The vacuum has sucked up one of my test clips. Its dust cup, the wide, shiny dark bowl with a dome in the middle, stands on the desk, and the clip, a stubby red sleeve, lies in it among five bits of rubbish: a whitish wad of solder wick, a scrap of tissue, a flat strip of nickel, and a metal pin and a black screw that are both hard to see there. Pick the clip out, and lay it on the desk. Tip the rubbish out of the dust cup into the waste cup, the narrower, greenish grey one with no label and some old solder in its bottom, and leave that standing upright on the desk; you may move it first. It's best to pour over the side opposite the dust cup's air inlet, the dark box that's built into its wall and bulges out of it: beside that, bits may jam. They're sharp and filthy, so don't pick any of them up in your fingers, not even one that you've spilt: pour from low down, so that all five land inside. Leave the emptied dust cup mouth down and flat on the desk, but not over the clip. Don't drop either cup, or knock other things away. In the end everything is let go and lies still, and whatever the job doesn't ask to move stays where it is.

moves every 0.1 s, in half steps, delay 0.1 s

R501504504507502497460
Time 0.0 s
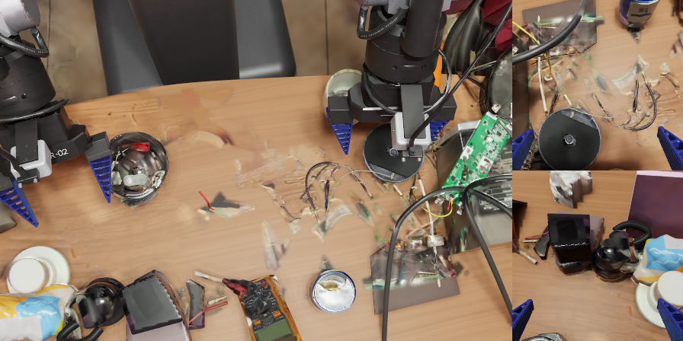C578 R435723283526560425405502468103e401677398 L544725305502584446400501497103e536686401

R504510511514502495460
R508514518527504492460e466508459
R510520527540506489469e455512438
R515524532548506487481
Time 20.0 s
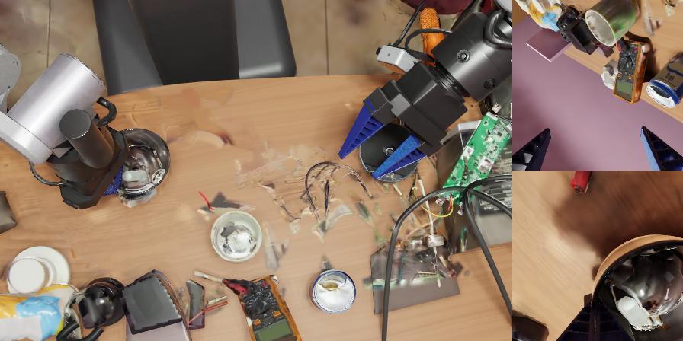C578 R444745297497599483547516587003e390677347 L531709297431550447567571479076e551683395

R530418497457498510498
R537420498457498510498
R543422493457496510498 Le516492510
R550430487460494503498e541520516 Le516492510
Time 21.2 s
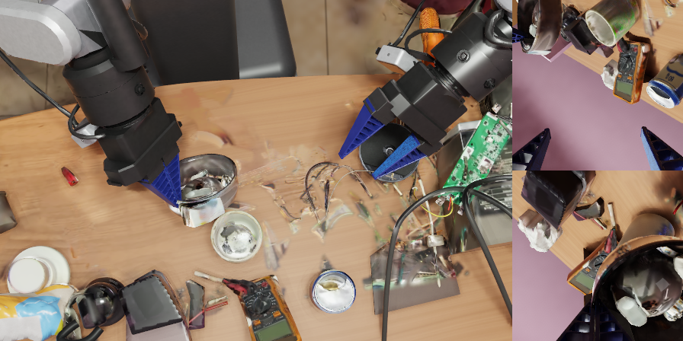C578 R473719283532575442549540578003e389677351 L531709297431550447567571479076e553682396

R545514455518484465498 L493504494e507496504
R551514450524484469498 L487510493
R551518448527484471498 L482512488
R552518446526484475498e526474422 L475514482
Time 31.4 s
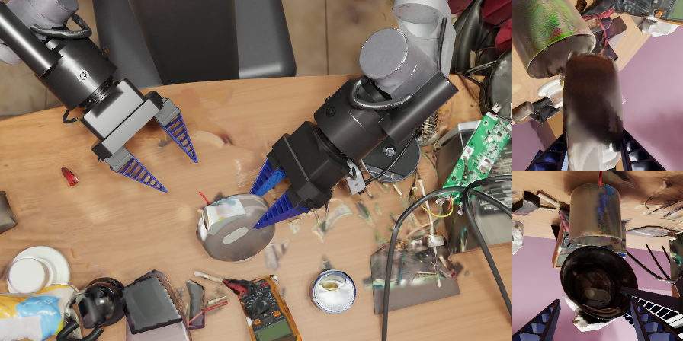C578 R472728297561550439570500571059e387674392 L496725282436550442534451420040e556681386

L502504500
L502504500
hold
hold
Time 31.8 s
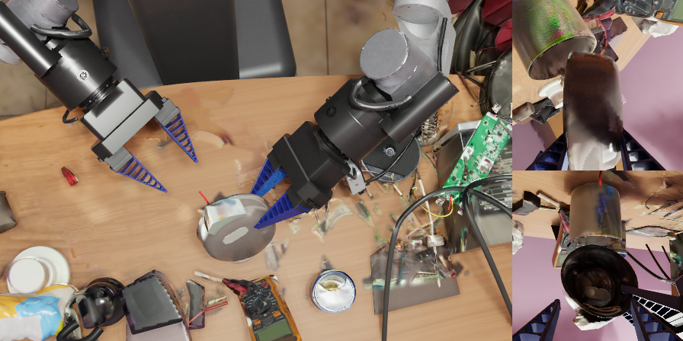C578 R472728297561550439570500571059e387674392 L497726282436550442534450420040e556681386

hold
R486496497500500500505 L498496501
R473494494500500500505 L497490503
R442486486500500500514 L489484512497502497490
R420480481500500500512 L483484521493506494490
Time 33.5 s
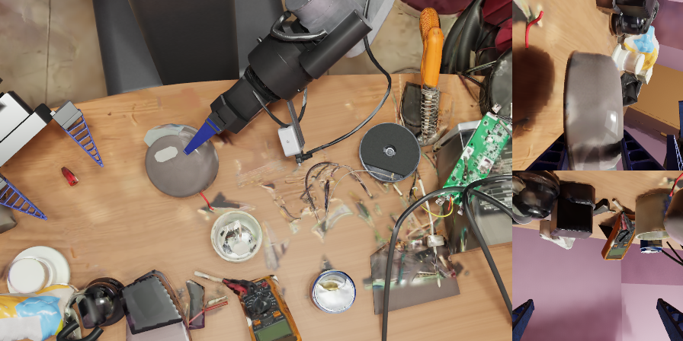C578 R436720290561550439571500571103e355644370 L473736309434552446472416454040e554681400

R501498496 L479550528487514485490
L483542521490512489490
L491532510493508494490
L495524505497504497490
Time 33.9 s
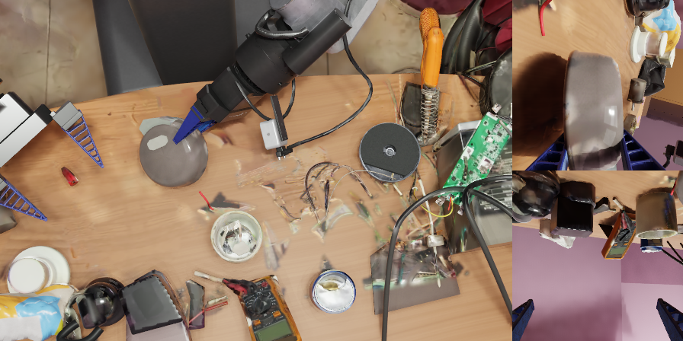C578 R436720290561550439571500571103e355644370 L469745315434553447460415465040e553681400

L500514502
L498506500
hold
hold
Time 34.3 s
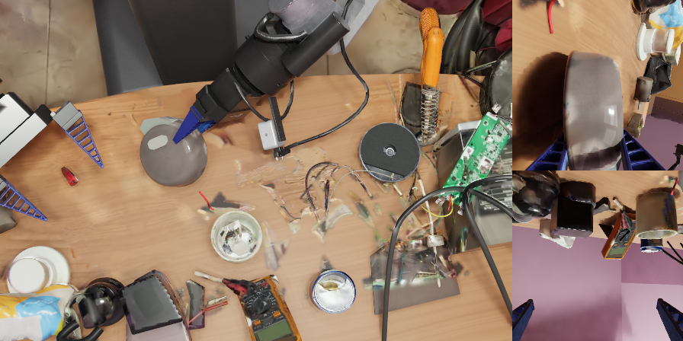C578 R436720290561550439571500571103e355644370 L469748315434553448459415466040e553682398

hold
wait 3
L502502500
L503504503
L507508504500500498509
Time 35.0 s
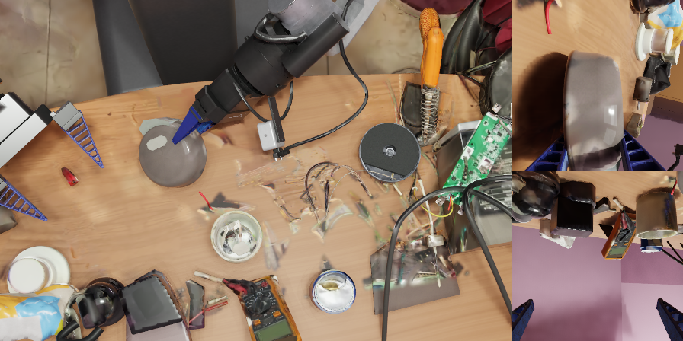C578 R436720290561550439571500571103e355644370 L469748315433553447459415467040e553682398

L509508504
L509510506500500500520
L511514507500500500519
L509516506500500498519
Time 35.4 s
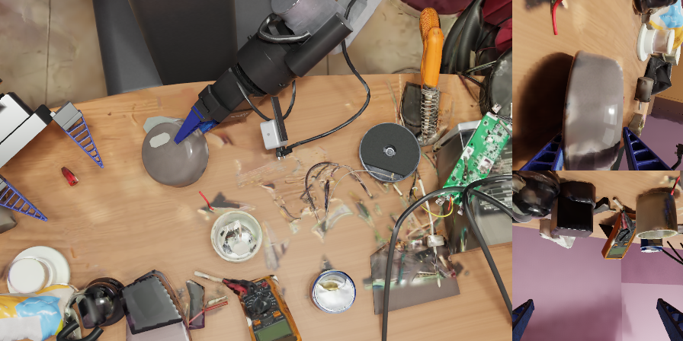C578 R436720290561550439571500571103e355644370 L470749316433553447459415467057e555681397

L509514506500500498509
L508514508500502498509
L510514509500502498505
L511514507
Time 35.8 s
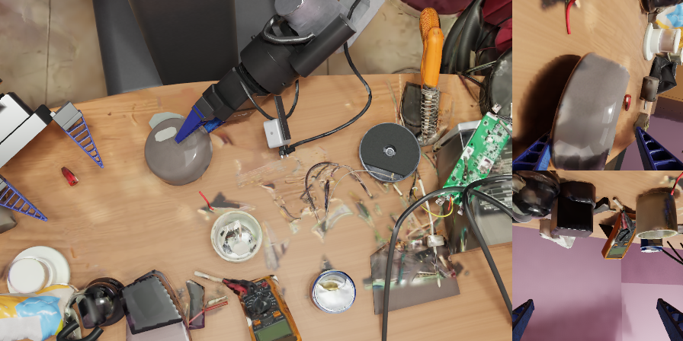C578 R436720290561550439571500571103e355644370 L471751317434553447458415467070e557680396

L512512509
L521508517
L529506523
L536500529
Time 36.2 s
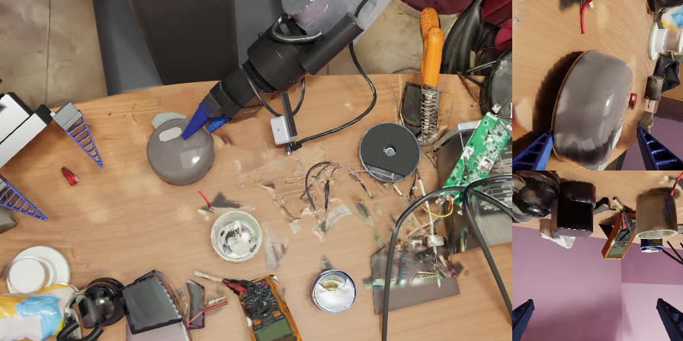C578 R436720290561550439571500571103e355644370 L474753319434553447458415467070e561678395

L538494531
L539474534500500500505
L537458533500502500505
L530434530500500500521
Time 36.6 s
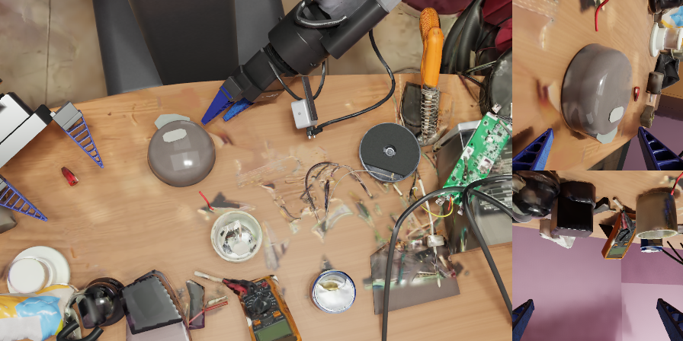C578 R436720290561550439571500571103e355644370 L483748326434553447458415467074e570671399

L526418522500500500519
L519426515501498502521
L514444509500498500512
L506474508500500500507
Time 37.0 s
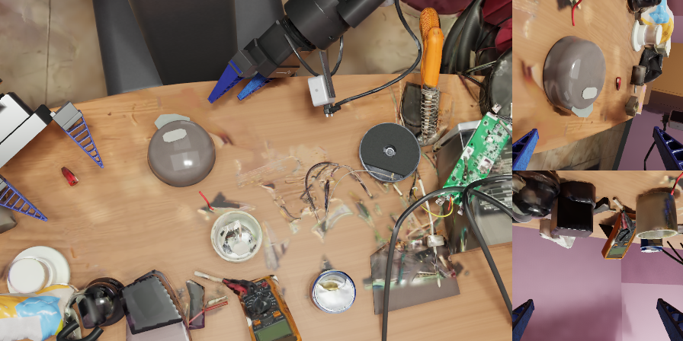C578 R436720290561550439571500571103e355644370 L487735329434553447458415467099e572667409

L503494503
L501502502e497502503
L501502502e494502507
hold
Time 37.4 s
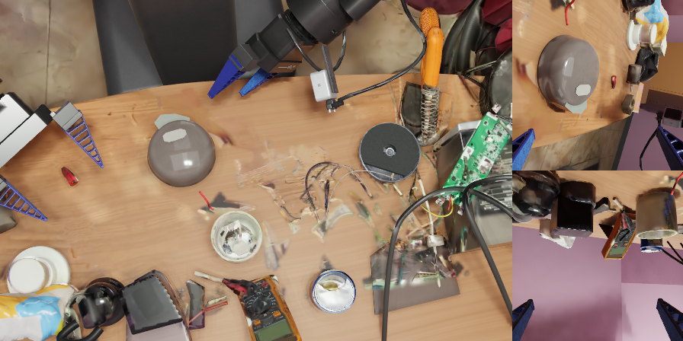C578 R436720290561550439571500571103e355644370 L487733329433553447458415468102e572665411

L501502502
hold
hold
hold
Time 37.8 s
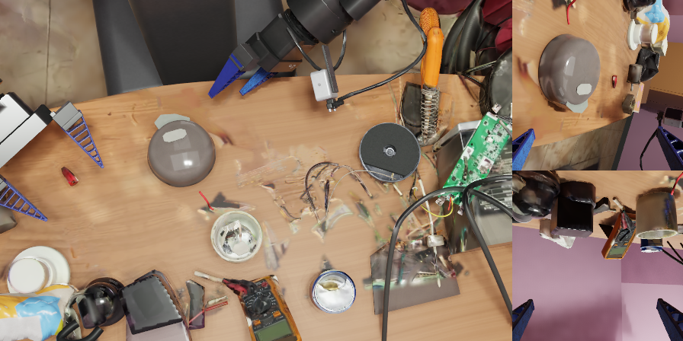C578 R436720290561550439571500571103e355644370 L487733329434553447458415467102e572666411

hold
hold
hold
hold
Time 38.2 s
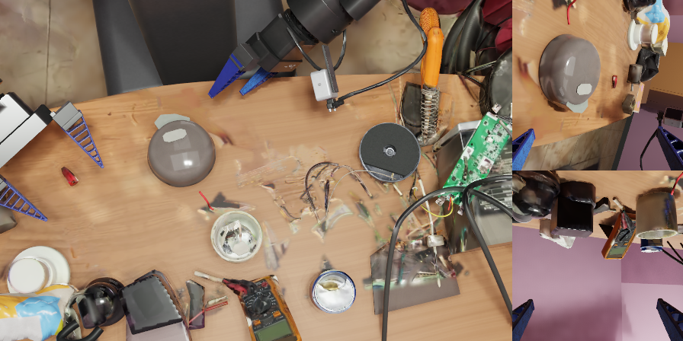C578 R436720290561550439571500571103e355644370 L487733329434553447458415467102e572666411

hold
hold
hold
hold
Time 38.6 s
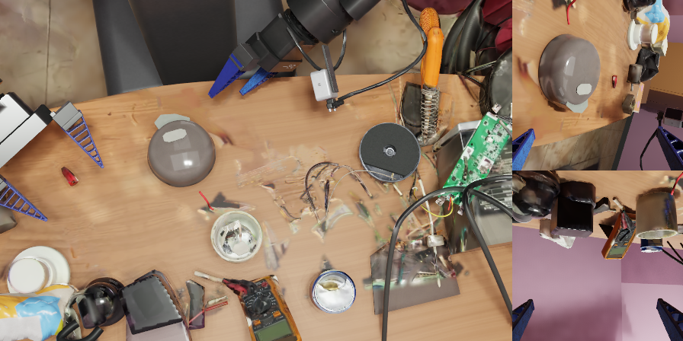C578 R436720290561550439571500571103e355644370 L487733329434553447458415467102e572666411

hold
hold
hold
hold
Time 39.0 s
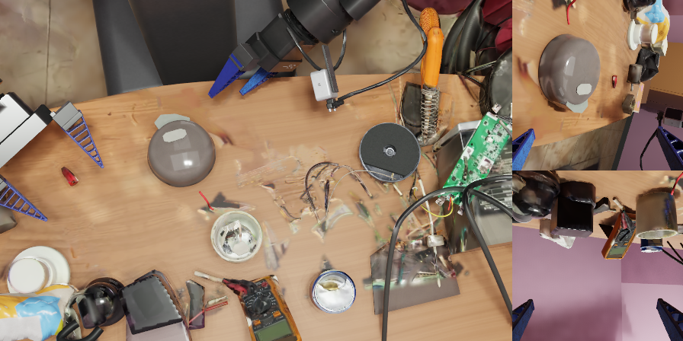C578 R436720290561550439571500571103e355644370 L487733329434553447458415467102e572666411

done
